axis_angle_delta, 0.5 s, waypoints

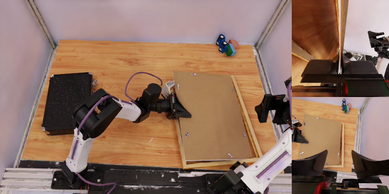R 209 -399 262, 86 9 -50, 11 -99 1, 89. L 258 -144 92, 7 -96 -25, -6 -26 96, 6. Camera -171 12 950, 51 3 -86, 2 -100 -2

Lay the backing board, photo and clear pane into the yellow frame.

right rotation: 0.80 0.12 0.58 0.1; gripper: 9.0
left position: -0.5 -0.8 -2.7; rotation: -0.05 0.96 0.27 4.2; gripper: 0.0
